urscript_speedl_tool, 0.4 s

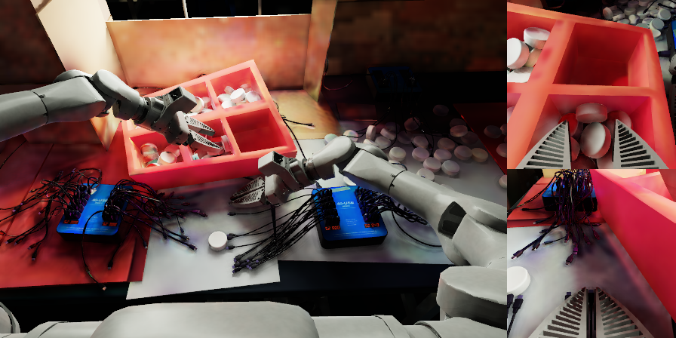R -67 778 548, -81 59 4, 5 1 100, 8. L -130 678 690, 60 74 31, 35 11 -93, 57. Camera 801, -2 76 65, 100 2 0

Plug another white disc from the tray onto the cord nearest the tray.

speedl(in_tool([0.000, 0.000, 0.000, 0.00, 0.00, 0.00]), a=5) # right
rq_move(255) # right
speedl(in_tool([0.009, 0.001, 0.036, 0.00, 0.00, 0.00]), a=5) # left
rq_move(131) # left
